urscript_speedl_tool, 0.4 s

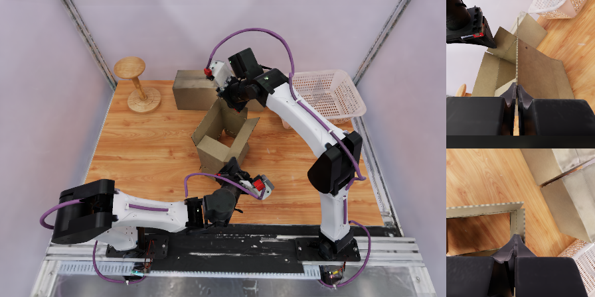R 12 625 543, -50 72 48, 52 -20 83, 0. L 24 643 334, 39 5 92, 54 79 -28, 2. Camera 859, -1 86 51, 100 2 0

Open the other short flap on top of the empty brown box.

speedl(in_tool([-0.063, -0.136, 0.028, 0.54, 0.00, 0.48]), a=5) # right
rq_move(255) # right
speedl(in_tool([0.000, 0.000, 0.000, 0.00, 0.00, 0.00]), a=5) # left
rq_move(255) # left
